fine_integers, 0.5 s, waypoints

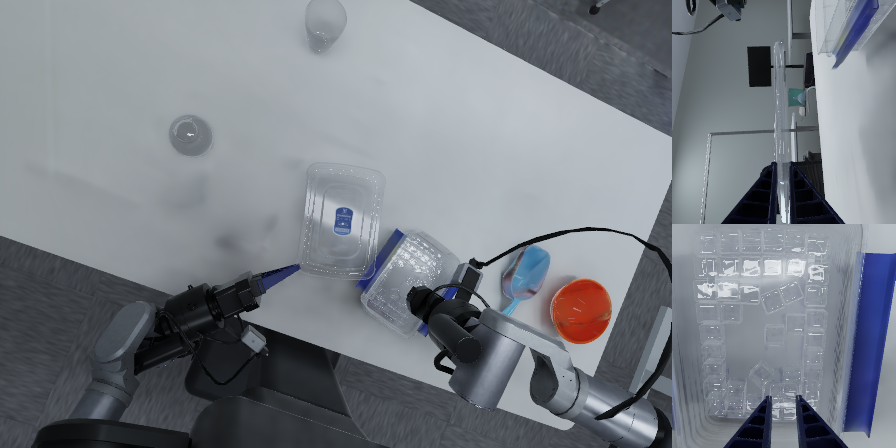R 234 -177 96, 13 -3 -99, -18 -98 0, 18. L 201 93 135, 68 -73 0, 0 0 -100, 10. Camera 278 172 852, 4 -16 -99, 39 -91 16
23359,-17719,9634,31049,-2877,2044,1768,20110,9259,13529,-7043,17832,-17811,996

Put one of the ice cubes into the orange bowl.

29876,-37018,10282,30814,-3317,3255,0,20114,9273,13543,-7033,17824,-17813,0
